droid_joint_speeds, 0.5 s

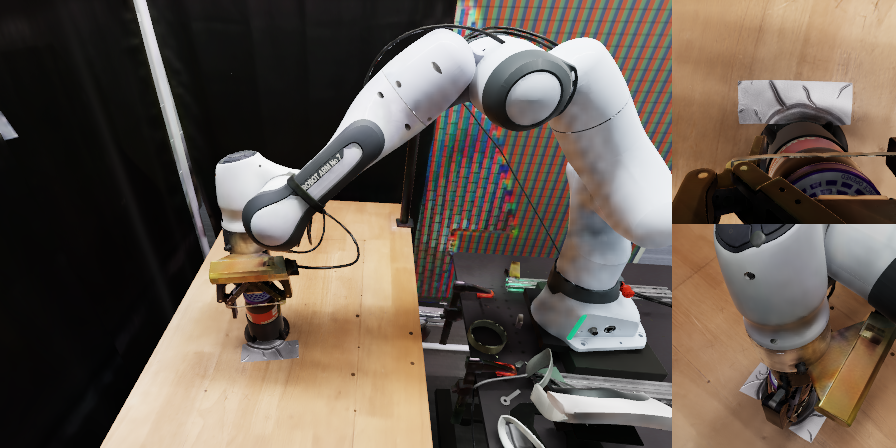R joints 10 37 0 -95 13 132 76, 663 150 96, -4 17 -99, 97 25 0, 88. Camera 413 676 730, 13 -80 -58, -99 -16 0

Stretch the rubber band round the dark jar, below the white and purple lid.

[0.39, 0.06, -0.30, -0.01, -0.47, 0.06, 0.48, 0.00]
